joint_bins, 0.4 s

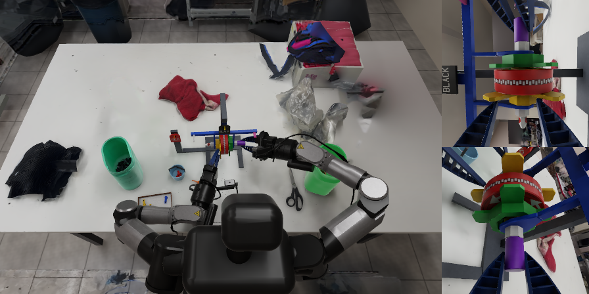R joints -89 -82 86 -105 20 -19 -34, 490 -55 149, 41 82 -40, 67 3 74, 22. L joints -45 56 -69 -143 -43 77 94, 430 63 154, 95 -30 6, 6 -3 -100, 48. Camera -125 43 1157, 51 0 -86, -1 -100 -1

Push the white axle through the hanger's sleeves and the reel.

128 128 128 128 128 128 128 0 132 138 125 126 116 116 118 76
